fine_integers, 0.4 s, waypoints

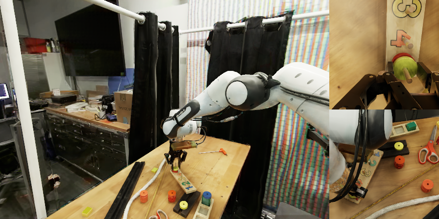R 697 -129 39, -6 10 -99, 41 91 7, 36. Camera 138 476 597, 70 -67 -24, -69 -72 -3
69707,-12927,3851,-6350,-29880,-1324,3556

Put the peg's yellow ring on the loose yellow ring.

69522,-12975,4531,-6358,-29888,-1328,13
